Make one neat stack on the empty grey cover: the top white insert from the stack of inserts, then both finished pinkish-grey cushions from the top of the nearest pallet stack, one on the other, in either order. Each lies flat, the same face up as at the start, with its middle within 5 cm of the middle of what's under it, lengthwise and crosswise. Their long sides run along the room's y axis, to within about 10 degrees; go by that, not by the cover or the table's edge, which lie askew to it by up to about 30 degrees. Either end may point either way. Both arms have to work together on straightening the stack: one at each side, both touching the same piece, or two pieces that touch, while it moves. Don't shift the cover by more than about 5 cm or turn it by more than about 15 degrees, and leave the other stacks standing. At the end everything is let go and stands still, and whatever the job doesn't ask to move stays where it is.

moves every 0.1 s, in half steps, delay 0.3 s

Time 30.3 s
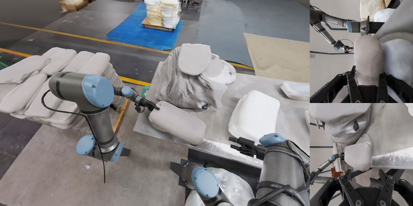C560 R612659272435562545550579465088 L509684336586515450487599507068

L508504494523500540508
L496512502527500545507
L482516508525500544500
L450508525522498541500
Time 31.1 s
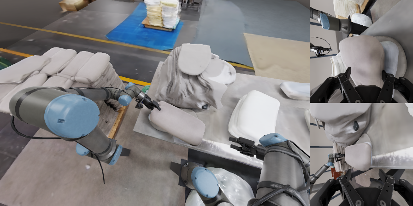C560 R612659272435562545550579465088 L501685339566565462443576531087

L389408540503488505500
L380414538505488507500
L375420535505486507500
L367430529503484505500
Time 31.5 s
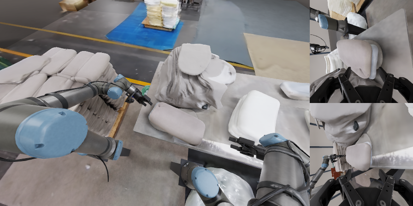C560 R612659272435562545550579465088 L483671345566568467438573529087

L364436526503482505500
L358450521502480507500
L356458517502480507500
L352468513502478507500
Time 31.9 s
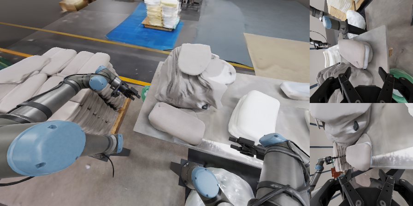C560 R612659272435562545550579465088 L456657352566572476432570523087

L352470510502478507500
L349474510500478508500
L350474508500480508500
L350474508502480507500
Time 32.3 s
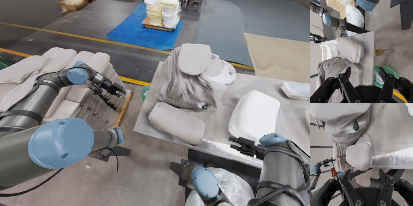C560 R612659272435562545550579465088 L432652354565574485427567515087

L350474508502478507500
L349476507502476507500
L349480504499476507500
L349484501499476507500
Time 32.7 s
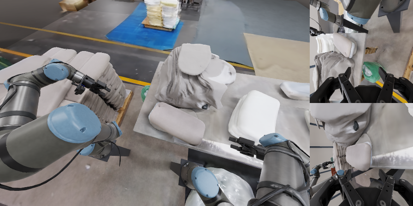C560 R612659272435562545550579465088 L404647356563577494423563505087

L349488501499476507500
L348492499499474507500
L347496497499472507500
L347500494499470507500
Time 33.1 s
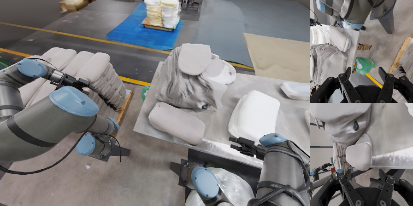C560 R612659272435562545550579465088 L373644356559581504420559490087

L348502493497470506500
L348506490496468507500
L348510487496468507500
L348516485496466507500
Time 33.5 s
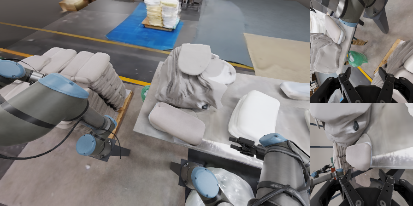C560 R612659272435562545550579465088 L348643356555583513420556477087

L349518483497466506500
L350522482496464504500
L350524479497462506500
L351530477495462506500
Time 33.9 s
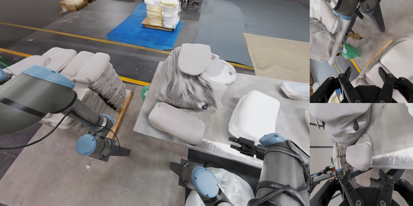C560 R612659272435562545550579465088 L317646353546586523426552457087

L351532474495462506500
L353534476495462506500
L354534474495460506500
L354536474495460506500
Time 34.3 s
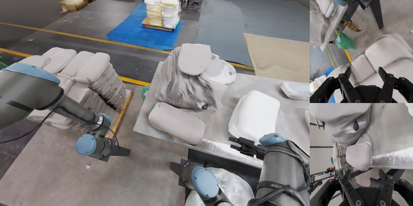C560 R612659272435562545550579465088 L289652349536588530437547438087

L354536471496460504500
L353536473496462504500
L353534473496462504500
L367532475495464506500
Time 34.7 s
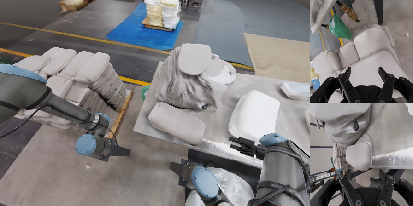C560 R612659272435562545550579465088 L262659344525590536453543423087

L381530474496468504500
L418522483497478503500
L443514489499484501500
L477506496499492501500
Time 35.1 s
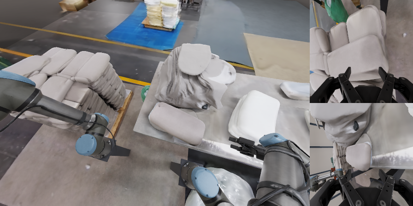C560 R612659272435562545550579465088 L241664340515592537468540414087

L488502495
hold
hold
hold
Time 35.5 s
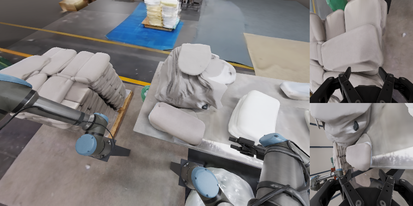C560 R612659272435562545550579465088 L234666339511592537474539412087

L510508495500496500500
L519518490500492500500
L543540479500482500500
L558554471500474500500
L566562468500470500500
L562560470500472500500
